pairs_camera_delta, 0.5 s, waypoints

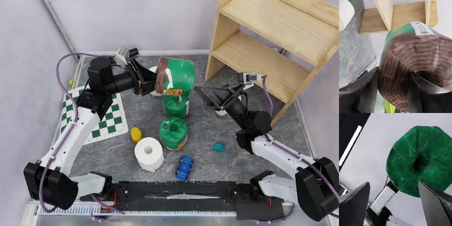R 103 -78 693, -68 -71 -19, -17 -11 98, 71. L -34 -109 748, 87 -35 35, 20 -39 -90, 37. Camera 951, -3 -49 -87

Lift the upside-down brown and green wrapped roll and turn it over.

R: position x=-22 y=-24 z=+0 rotation rx=-0.4 ry=+2.2 rz=+2.9 grip=-1 | L: position x=+0 y=+0 z=+1 rotation rx=-0.2 ry=-0.2 rz=-0.1 grip=-37
